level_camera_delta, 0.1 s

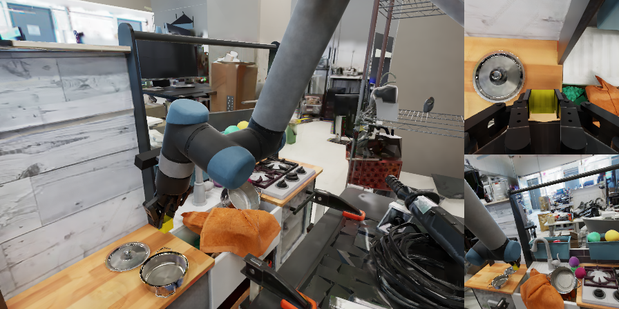R -166 361 546, -29 94 19, 57 1 82, 27. Camera 550, 0 34 94, 100 0 0

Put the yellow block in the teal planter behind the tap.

R540437569496532511473
